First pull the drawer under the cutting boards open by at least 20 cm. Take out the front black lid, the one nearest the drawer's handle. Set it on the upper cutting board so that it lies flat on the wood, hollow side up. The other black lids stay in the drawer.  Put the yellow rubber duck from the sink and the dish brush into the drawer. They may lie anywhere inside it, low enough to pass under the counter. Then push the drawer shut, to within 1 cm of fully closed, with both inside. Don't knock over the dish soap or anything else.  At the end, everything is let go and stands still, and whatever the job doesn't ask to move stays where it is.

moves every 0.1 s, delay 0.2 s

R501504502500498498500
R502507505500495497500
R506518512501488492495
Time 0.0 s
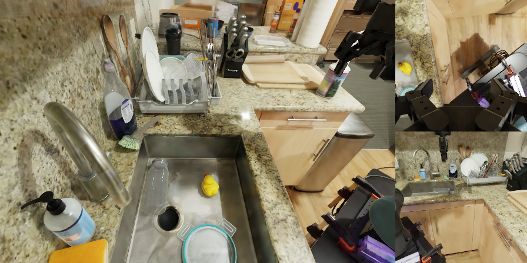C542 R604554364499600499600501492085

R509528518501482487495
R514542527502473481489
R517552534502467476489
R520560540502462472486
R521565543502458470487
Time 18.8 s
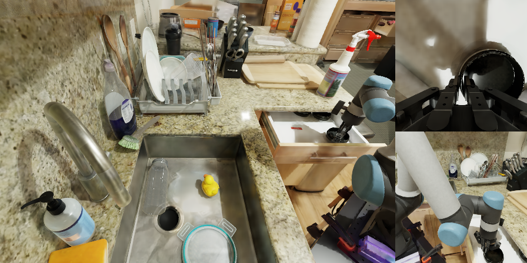C542 R668650406500600500569500572008

R467407495
R464402496
R462413509
R461425521
R458445545
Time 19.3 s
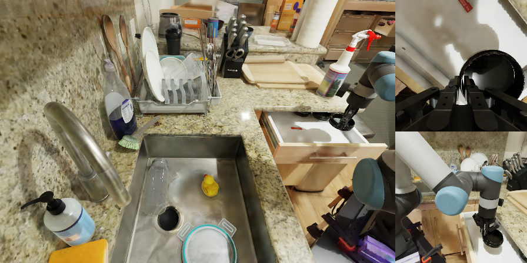C542 R659624406500600500569500572008

R456462565
R453474582
R451483592
R450488598
R449490601
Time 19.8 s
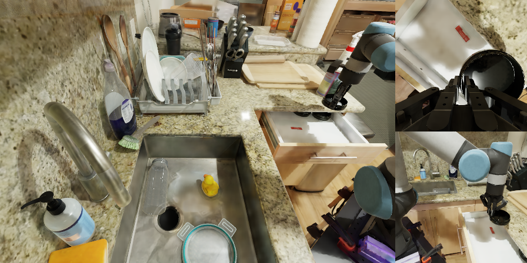C542 R646609422500600500569499572008

R449492602
R448493603
R449493603
R449493603
R449493603
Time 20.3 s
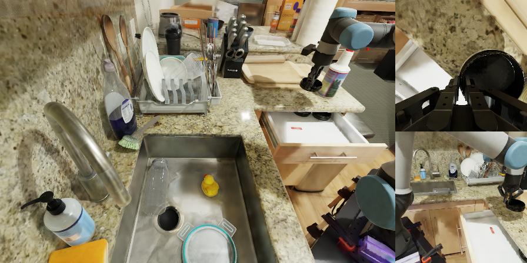C542 R630606453500600500569499572008

R449494603
R452497595
R456500588
R466511567
R475521549
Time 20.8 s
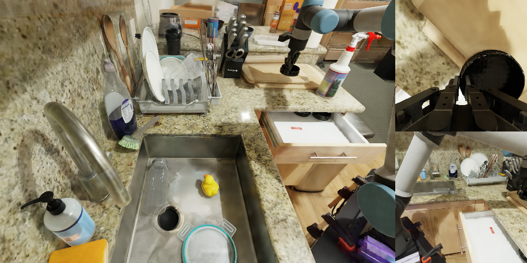C542 R615603483500600500569499572008

R485529530
R491533517
R496531509
R498528504
R500521502
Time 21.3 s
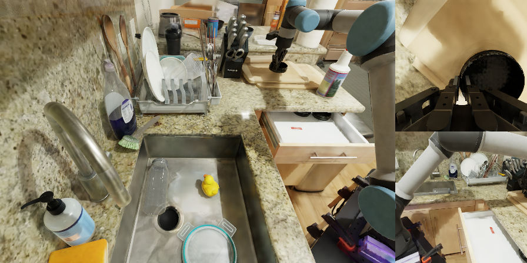C542 R608608495500600500569500572008

R500516501
R500512500
R500509500
R500508499
R501507499
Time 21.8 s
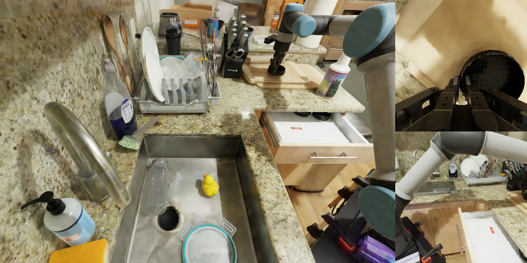C542 R608612496500600501569499572008

R501506499
R501505499
R501503499
hold
hold
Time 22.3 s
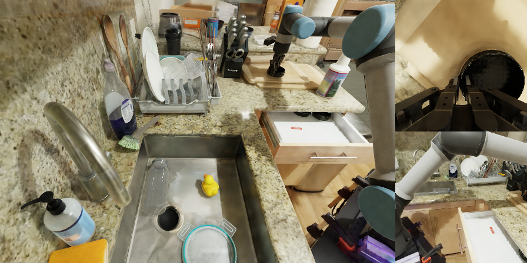C542 R608614496500600500569500572008

hold
hold
R500498501
R500498501
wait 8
R500501500500500501520
R500501500500500501520
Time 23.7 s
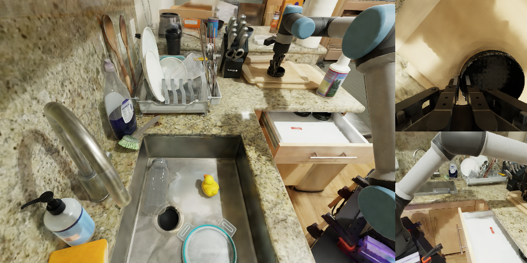C542 R608613496500600500569500572008

R500501500500500501520
R500501500500500500520
R500501499500499500514
hold
hold
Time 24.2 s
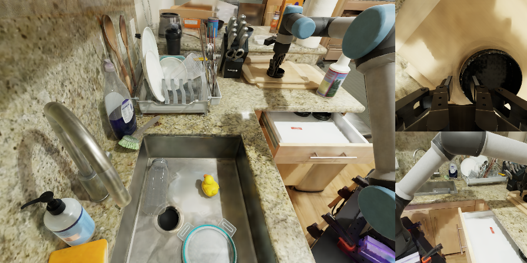C542 R608613496500600500569500572028

hold
hold
hold
R500498500
R500498501
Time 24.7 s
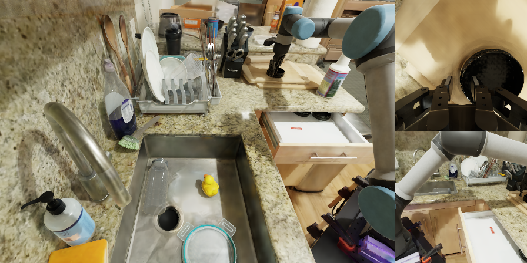C542 R608614496500600500569500573028

R500491501
R500485501
R499469499
R497454497
R490452484502496500500
R483454473503492501500
R470466452505486501500
R459478435507481501500
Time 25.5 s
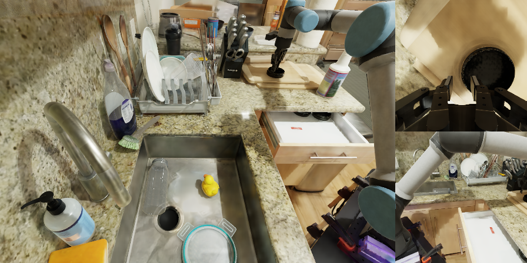C542 R607604494500600500568500574028

R450488420508477502500
R445493411509474502500
R442497405510472502500
R440498402510471502500
R439499401510471502500
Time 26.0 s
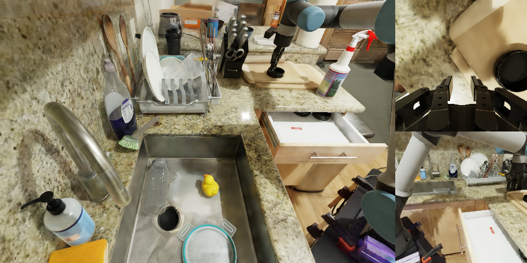C542 R595598473498600508550494586028

R439499400510471502500
R439499400510471502500
R439499400510471502500
R439499400510471502500
R439499400510471502500
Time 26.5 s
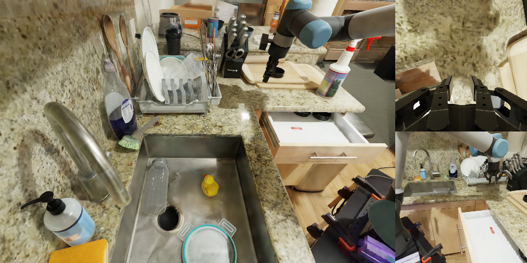C542 R577598443492598517522485596028

R439499400510470502500
R438499400510470502500
R434500403510470502500
R431500406510470502500
R424500412510469502500
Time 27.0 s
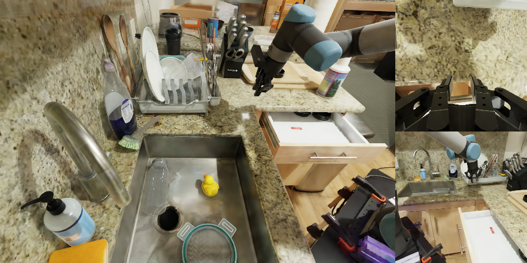C542 R559597413484596523493475597028

R418501417511468502500
R410501427511467502500
R404502435511467502500
R398503447511467502500
R393504457511468502500
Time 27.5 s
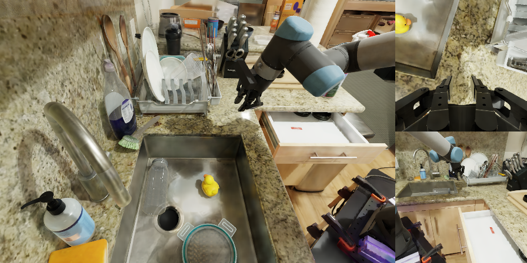C542 R535597388473593527463464586028

R389504469511469502500
R386505478510469502500
R384505485510470502500
R382506490510470502500
R384509493510471502500
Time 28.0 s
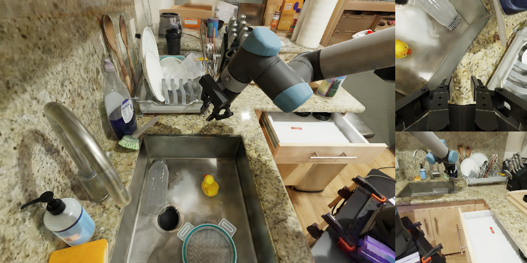C542 R503598377462589527439455565028

R386512495509473502500
R400523499507478501500
R413533503506483501500
R436535505503489500500
R455535505502493500500
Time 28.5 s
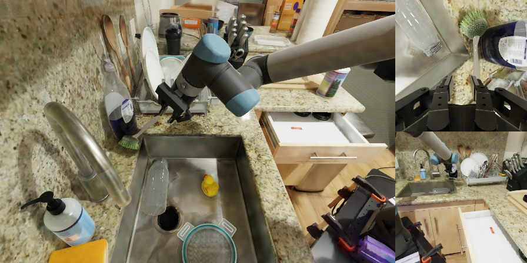C542 R471601376454586524425448542028

R472526504501496500500
R484518502
R491511501
R495507500
R496505499
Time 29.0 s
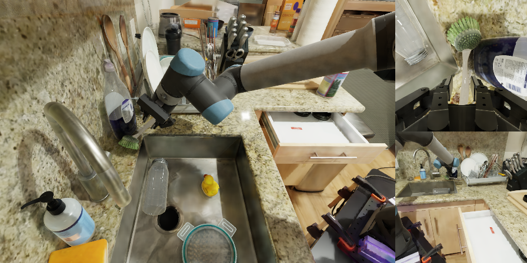C542 R460608377453585523423447536028

R497504499
R497503499
R498502499
hold
hold
